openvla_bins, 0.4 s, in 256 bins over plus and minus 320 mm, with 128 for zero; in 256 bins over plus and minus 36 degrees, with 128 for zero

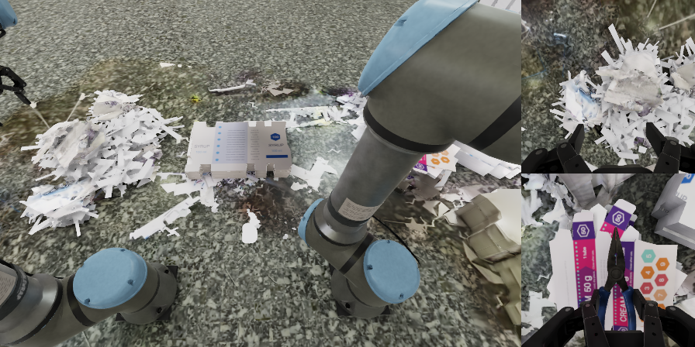R 526 -156 784, 0 57 82, 94 28 -19, 53. L -686 -166 677, 0 57 82, 32 -78 54, 88. Camera 744, 0 -57 -82

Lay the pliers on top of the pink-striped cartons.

128 131 132 128 128 128 36 128 128 128 128 128 128 255
